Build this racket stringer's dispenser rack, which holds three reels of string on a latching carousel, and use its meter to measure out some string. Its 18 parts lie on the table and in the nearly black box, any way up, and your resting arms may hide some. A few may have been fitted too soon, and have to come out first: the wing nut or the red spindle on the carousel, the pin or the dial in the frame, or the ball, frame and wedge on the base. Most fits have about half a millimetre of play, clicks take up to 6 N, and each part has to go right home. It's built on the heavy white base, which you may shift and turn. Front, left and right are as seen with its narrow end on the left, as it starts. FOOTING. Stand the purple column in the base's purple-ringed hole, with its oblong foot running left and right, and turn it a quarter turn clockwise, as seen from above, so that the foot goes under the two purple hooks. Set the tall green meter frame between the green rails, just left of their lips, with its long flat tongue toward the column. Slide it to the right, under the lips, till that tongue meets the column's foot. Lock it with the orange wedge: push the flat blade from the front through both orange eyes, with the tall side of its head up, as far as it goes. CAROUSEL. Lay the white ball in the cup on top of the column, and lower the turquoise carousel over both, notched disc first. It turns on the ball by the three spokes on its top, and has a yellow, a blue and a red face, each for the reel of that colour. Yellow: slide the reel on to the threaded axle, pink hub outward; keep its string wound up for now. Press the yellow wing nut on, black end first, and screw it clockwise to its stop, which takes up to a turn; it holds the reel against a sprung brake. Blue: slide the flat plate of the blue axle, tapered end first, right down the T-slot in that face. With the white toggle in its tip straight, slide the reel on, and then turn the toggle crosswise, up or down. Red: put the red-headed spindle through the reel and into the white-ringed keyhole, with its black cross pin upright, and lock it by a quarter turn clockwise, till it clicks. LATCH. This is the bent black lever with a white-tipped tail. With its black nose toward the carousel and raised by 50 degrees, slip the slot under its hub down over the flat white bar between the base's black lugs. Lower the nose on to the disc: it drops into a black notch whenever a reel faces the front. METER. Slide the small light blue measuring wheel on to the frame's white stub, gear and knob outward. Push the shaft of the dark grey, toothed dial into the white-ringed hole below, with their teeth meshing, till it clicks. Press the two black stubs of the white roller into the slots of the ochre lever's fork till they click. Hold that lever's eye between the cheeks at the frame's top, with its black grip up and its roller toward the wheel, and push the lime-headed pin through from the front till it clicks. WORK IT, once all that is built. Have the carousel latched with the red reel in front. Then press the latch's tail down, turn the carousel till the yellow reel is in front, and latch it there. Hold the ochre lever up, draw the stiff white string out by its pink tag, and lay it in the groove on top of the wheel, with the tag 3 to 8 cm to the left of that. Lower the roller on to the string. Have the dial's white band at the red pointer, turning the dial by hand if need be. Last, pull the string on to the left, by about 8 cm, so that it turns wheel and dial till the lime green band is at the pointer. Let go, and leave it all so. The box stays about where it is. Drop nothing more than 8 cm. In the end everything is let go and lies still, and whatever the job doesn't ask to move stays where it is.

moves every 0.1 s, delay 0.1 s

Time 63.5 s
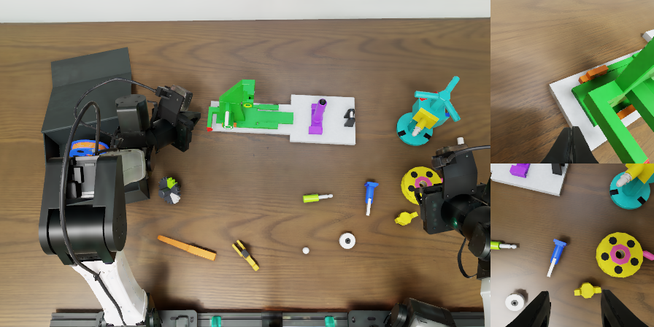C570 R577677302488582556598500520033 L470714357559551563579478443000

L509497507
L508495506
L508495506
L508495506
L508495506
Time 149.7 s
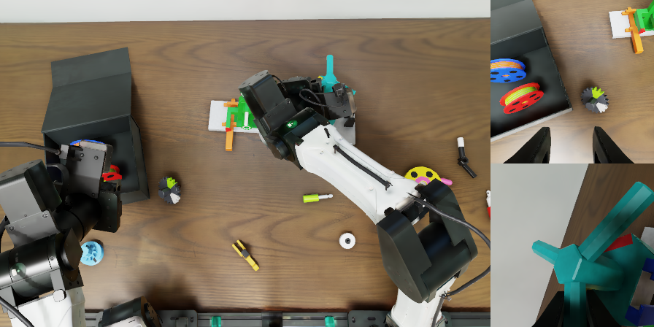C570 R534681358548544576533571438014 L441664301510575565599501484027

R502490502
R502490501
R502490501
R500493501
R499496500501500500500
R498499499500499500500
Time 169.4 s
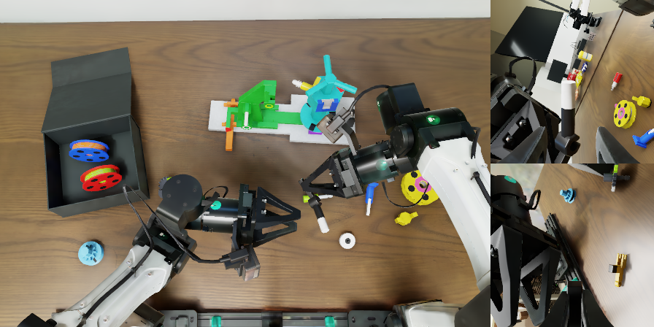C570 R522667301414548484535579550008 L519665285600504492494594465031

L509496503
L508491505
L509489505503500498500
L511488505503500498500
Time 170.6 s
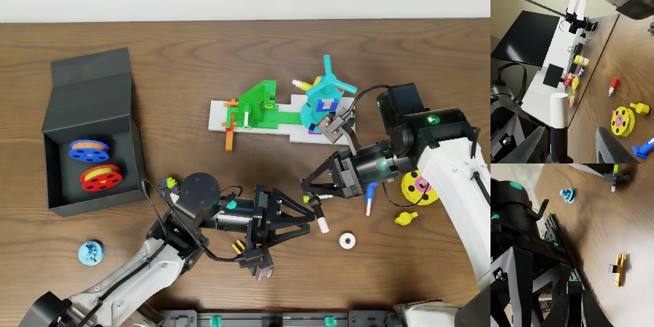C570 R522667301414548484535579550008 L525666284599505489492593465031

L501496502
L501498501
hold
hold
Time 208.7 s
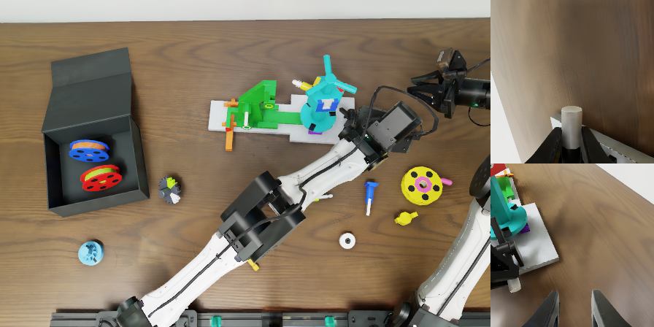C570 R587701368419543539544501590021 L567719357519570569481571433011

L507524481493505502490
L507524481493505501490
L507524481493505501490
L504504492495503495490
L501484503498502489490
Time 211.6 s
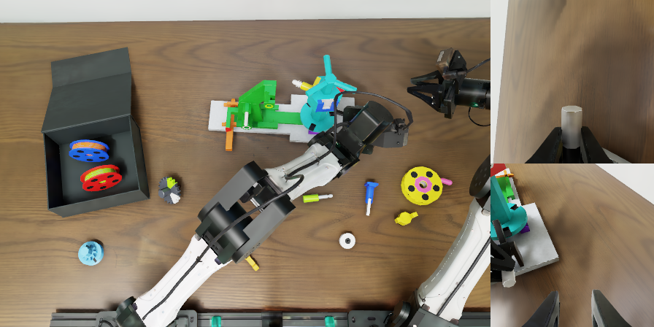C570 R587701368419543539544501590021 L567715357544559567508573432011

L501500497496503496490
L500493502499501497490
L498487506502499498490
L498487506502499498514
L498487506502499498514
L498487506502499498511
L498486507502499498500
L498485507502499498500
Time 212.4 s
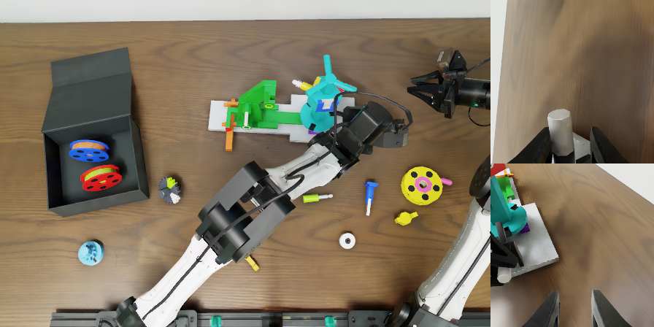C570 R587701368419543539544501590021 L567716357544559567507572432024

L498485507502499498500
L499488504
L500491503501500499500
L500494501
L501496500
L501499499500501500500
hold
L502499499
L502499499
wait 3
R490495498498499497525 L496486494501499499500
R479491497496498494525 L491473488503498499500
R480490496495498494512 L490469489503498499500
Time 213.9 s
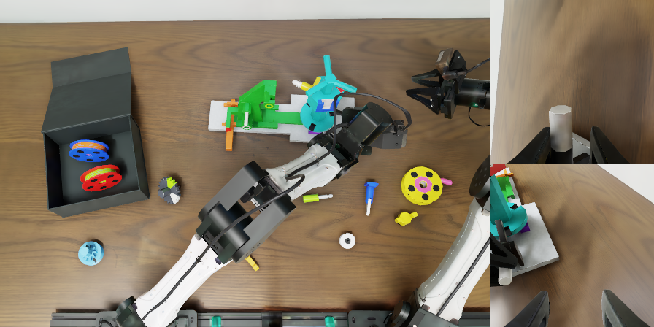C570 R586702368419544539544502590040 L566717356544560567507572431024

R476485494494499493500 L488453487503497497500
R478484491493501493500 L485445484503497497500
R480486489491502493500 L484441482502497497500
R478487487490504492500 L481438486503495495500
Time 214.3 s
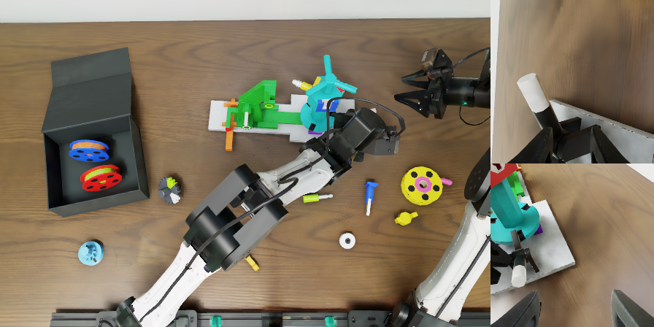C570 R580701366421550535543505590046 L561715352541562566505571430024

R477489484489505491500 L476440491502493494500
R476489481487505491500 L469446493501492494500
R482489485489505492500 L473454497501493494500
R483491484490506492500 L472456494501492494500
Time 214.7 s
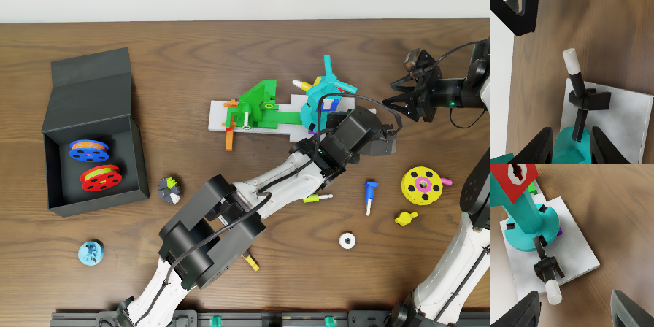C570 R572698361426560530546513588046 L554701346540562567508570429024

R483493480489508491500 L466458492499491494500
R480492477489508490500 L461456489499489494500
R485491483492507492500 L470457494501491493500
R487492482492508491500 L469459493501490493500
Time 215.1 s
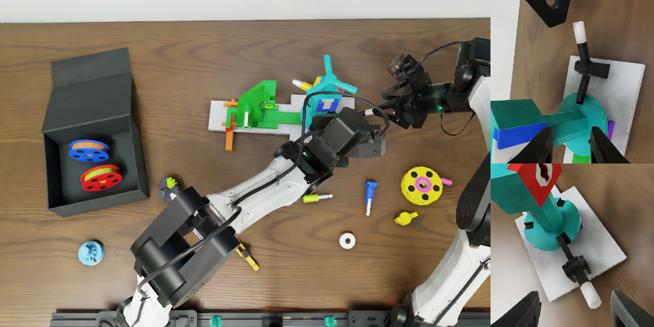C570 R566697355432569526551518584046 L545695342537564567513568428024

R487495479492510491500 L464466490499489494500
R484496474491511490500 L457468487497488494500
R488494481494509492500 L468468493500489493500
R491495481494510491500 L467468493500489492500
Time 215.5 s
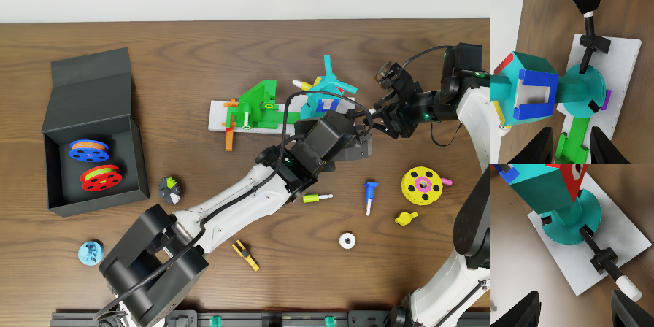C570 R561697348440576525559521578046 L536689337534566567520564426024

R492498478494512491500 L463473489499488493500
R490498472493513490500 L455475486498487494500
R493496481495510492500 L467474492500489494500
R496498480496513492500 L467476490499490493500
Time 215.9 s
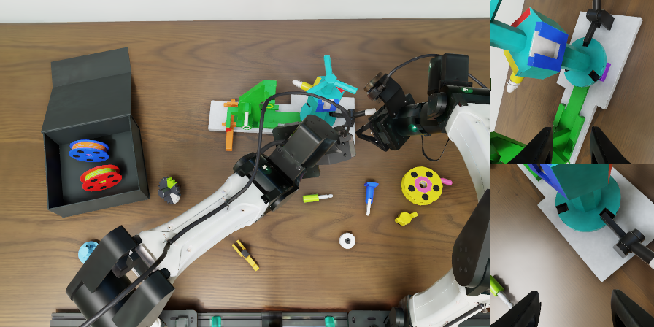C570 R558696340448582525567521571046 L526685332530568567528561426024

R497502476496515491500 L464481486497490492500
R496503471495516491500 L461482483496490492500
R498501473496517491500 L461479484497489491500
R501503473497519491500 L461480483496489491500
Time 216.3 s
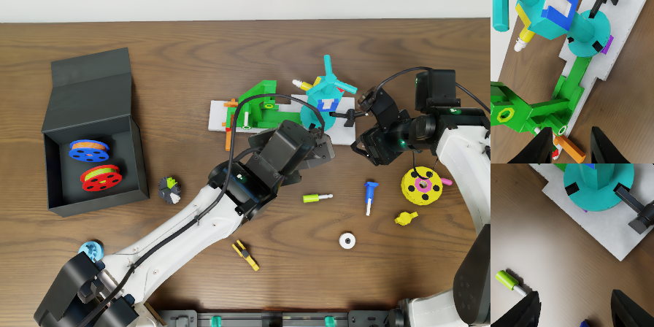C570 R556697332457586527576518562046 L515682327526570566536556426024

R502505473497519491500 L460483483496488492500
R504506474499520491500 L460483484496488491500
R506507475500521492500 L459484484497488491500
R507508475500521492500 L459485484497488491500
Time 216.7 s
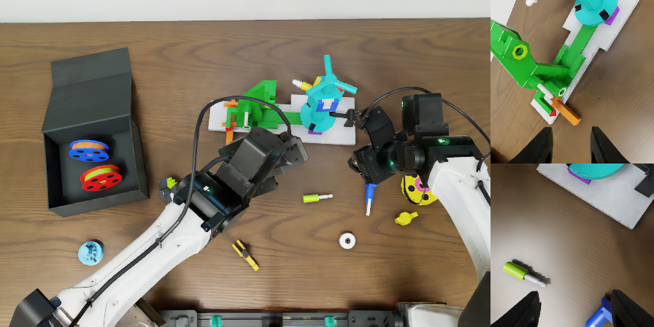C570 R555699323468590530586514549046 L502680321522573565547550427024

R508508477501521492500 L460485483497488491500
R510507479503520492500 L460485483497488491500
R512507479504521492500 L460485482497488491500
R511504486504516494500 L473488487498492492500
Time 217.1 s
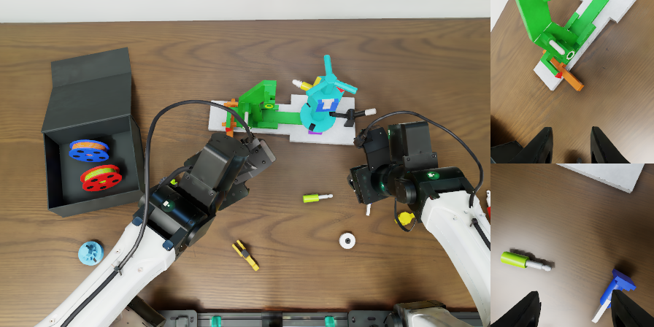C570 R555702315479591535594508534046 L488677316518575563558544432024

R511505488505516495500 L473490486498491492500
R511506487506517495500 L469493483496490492500
R512508482506518495500 L461492480496487492500
R511505489505515496500 L474490486499491492500
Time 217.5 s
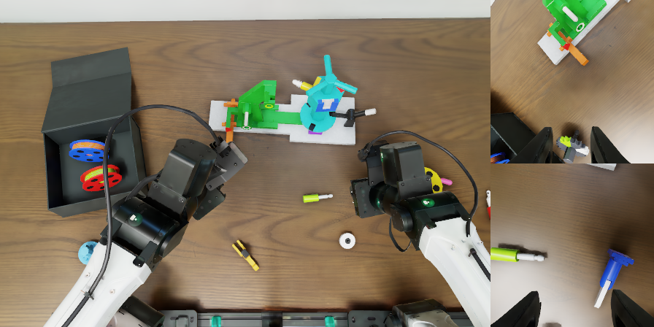C570 R557704309488590541598504521046 L477675311515578561567538436024

R513506490507517496500 L474492486498490491500
R514509488508518497500 L470495483496488491500
R514509486508518497500 L468495482496487491500
R517512488510521498500 L468493484497486489500
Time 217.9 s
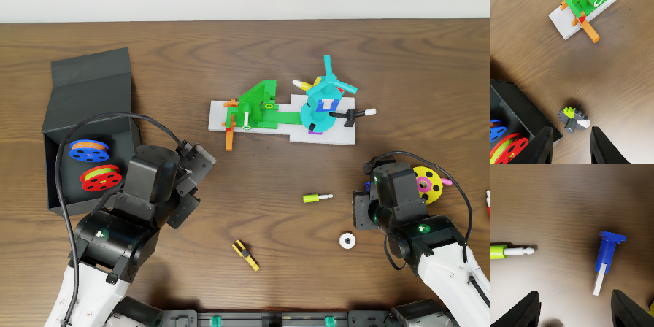C570 R559707305495588548600502508046 L467674306512580559577530444024

R519516489513523498500 L466494485496484488500
R518514490509519498500 L477495489497488490500
R518519502506515498500 L478491492499488489500
R516521514506511498500 L475489495499486488500
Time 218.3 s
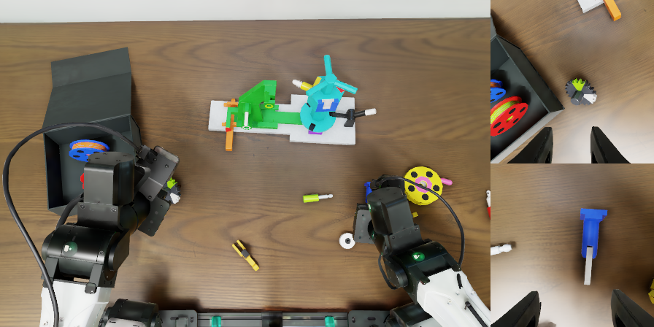C570 R562711302503582557600503492046 L455674302508583556588520457024

R513521509502508497500 L480487497501489490500
R513517497498506496500 L485485500503491491500
R510506498500504497500 L485487500503491491500
R508501500502504497500 L483488500503490491500
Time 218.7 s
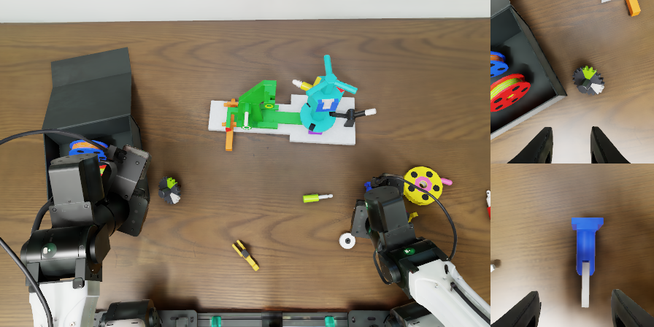C570 R563717304505581558599503487046 L447675300507584554595510471024

R508501499501503497500 L489488501504494494500
R508501499501503497500 L495491502504497495500
R507501499501503498500 L498495503504499497500
R506501500501503498500 L498497503504498497500
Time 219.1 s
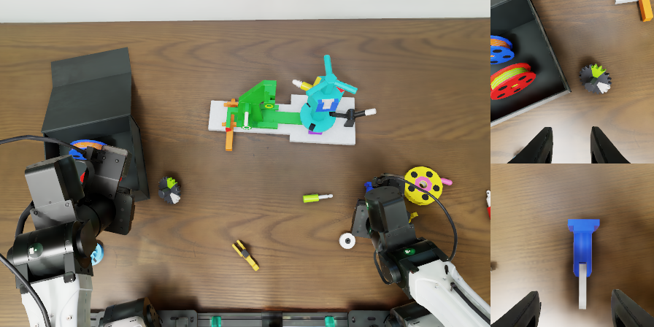C570 R564717304506581558599502486046 L443675300508584554598503480024

R504500500 L497500503504498498500
R503499500 L497504501502498498500
L497505501502498498500
L497505501502497498500
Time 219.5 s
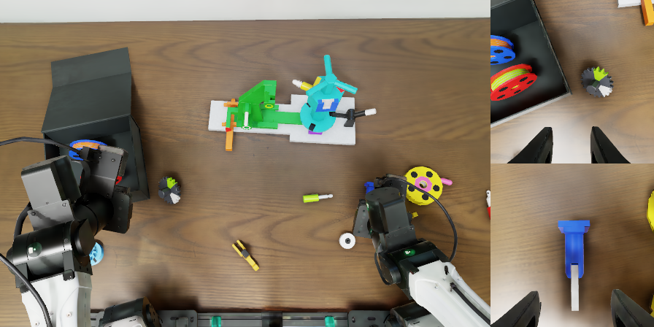C570 R565717304509580559599501484046 L441676301508583555598502482024

L498502501502498498500
L499500500502498498500
L500497501502499498500
L500497500
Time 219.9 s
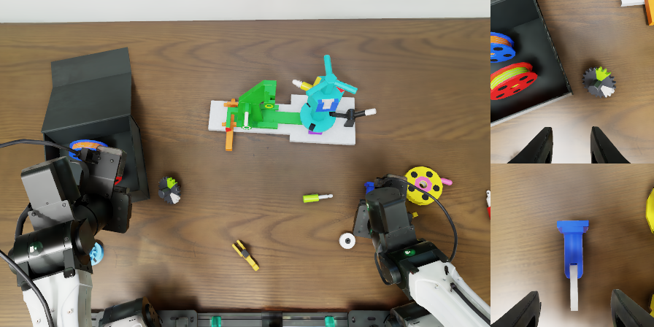C570 R566717304509580559599501483046 L441678301508583555599501483024

L500497500
L500496500
L500497500
L500497500
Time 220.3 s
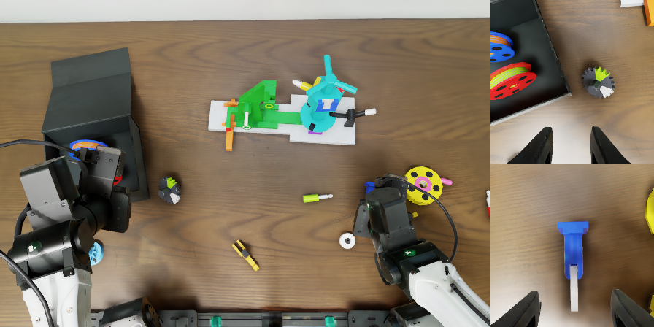C570 R566717305509580559599501483046 L441678301509583555599500484024

L500498500
hold
hold
hold
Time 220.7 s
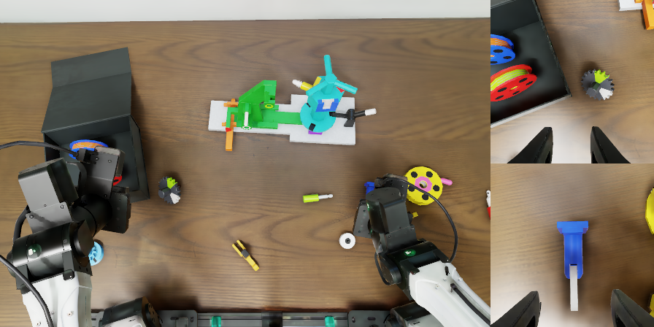C570 R566717304509580559599501483046 L441677301509582556599500484024

hold
R500508506
R501513510499500500500
R501517511497500499500
R500513505496499499500
R499510506498498499500
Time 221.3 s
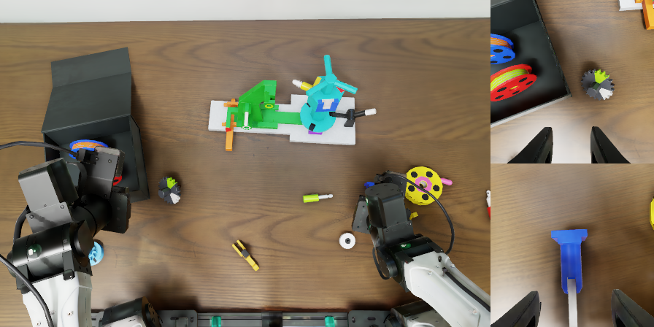C570 R567721307511581558598501481046 L441677301509582556599500484024

R498507510
R499508509
R499506505499497500500
R498505506499497500500
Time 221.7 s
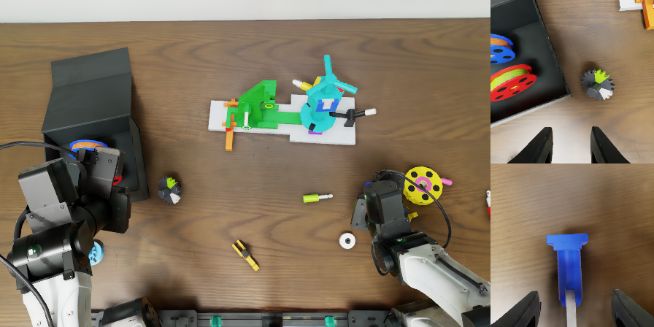C570 R567724309511581558598501480046 L441677301509582556599500484024

R498506507500497500500
R498508507
R498507507
R498506504499497499500
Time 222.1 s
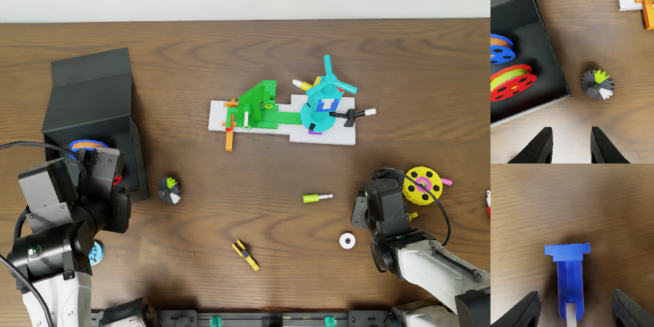C570 R567725310510581558598501481046 L441677301509582556599500484024

R498503503
R498501503
R498501503
R498501503
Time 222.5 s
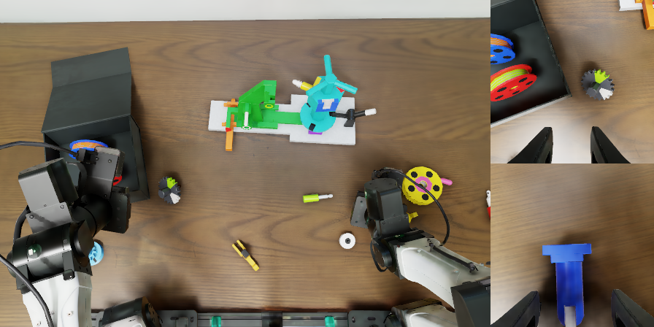C570 R567726311510581558598501481046 L441677301509582556599500484024

R497501503
R498501502
R498500502
R498500502
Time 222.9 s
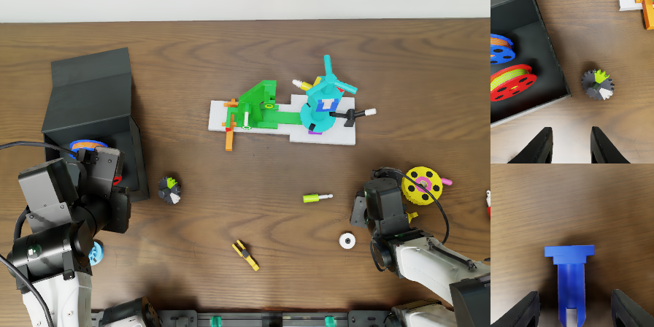C570 R567726311510581558598500483046 L441677301509582556599500484024

hold
hold
R499500501499500500460
R499500501499500500460
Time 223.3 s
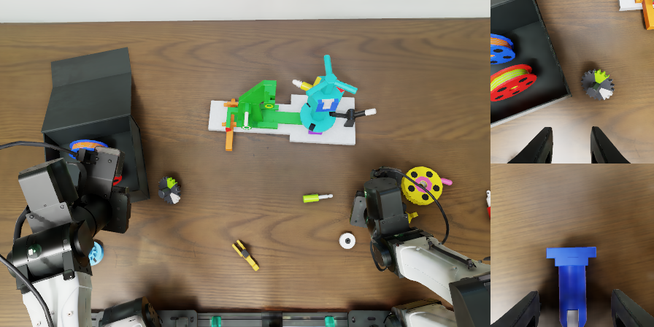C570 R567726311510581558599501483034 L441677301509582556599500484024

R500500500500500500477
R501500499500500500486
R501500499500500500486
R500500499500500500486
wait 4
R498480508503500501490
R496461516506500502490
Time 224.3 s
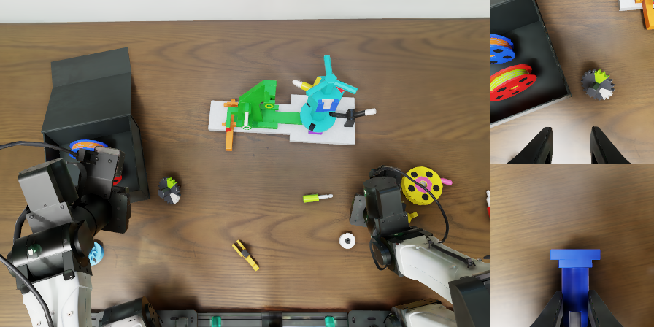C570 R567726311509582557599500483015 L441677301509582556599500484024

R495444524508499502490
R494433531510499502490
R485437532506496502490
R475443533503493501490
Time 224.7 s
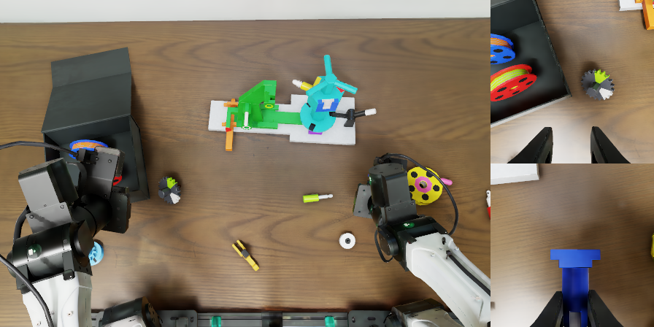C570 R565713314509582557599500484015 L441677301509582556599500484024

R469443535502492501490
R466444534501492502490
R467443530502492502490
R467442528502493502490
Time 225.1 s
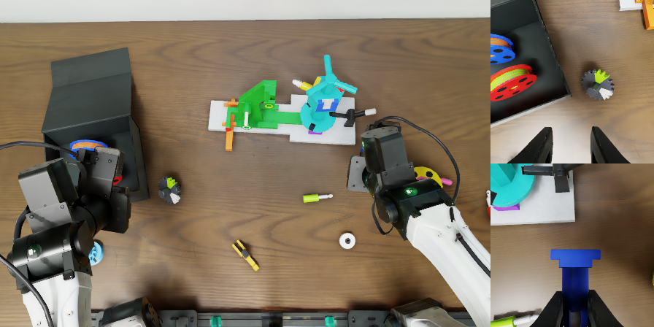C570 R557696323505583555600500492015 L441677301509582556599500484024

R469443522501493502490
R471445519501494502490
R472446514501494502490
R472445512500494501490
